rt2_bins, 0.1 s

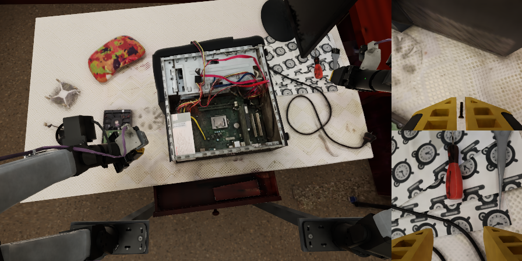R 483 -425 97, 54 12 -83, -9 -97 -20, 39. L 245 250 93, 25 -57 -78, -88 -47 6, 3. Camera 150 78 706, 24 -1 -97, -1 -100 0

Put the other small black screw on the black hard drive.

0 128 128 128 128 128 128 144 133 135 129 134 130 132 255
